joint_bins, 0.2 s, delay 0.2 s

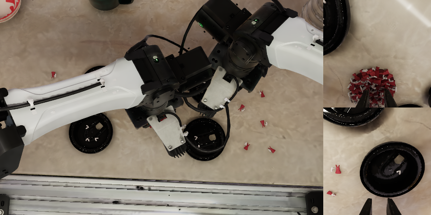R joints 44 110 81 -57 0 -103, 267 -142 56, 4 5 -100, 55 83 6, 20. L joints -63 129 106 -66 -1 88, 197 11 37, 0 1 -100, -48 88 0, 21. Camera 1 6 860, 24 -2 -97, -1 -100 1

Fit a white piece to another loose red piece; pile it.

128 128 128 128 128 128 55 129 123 131 120 127 124 57
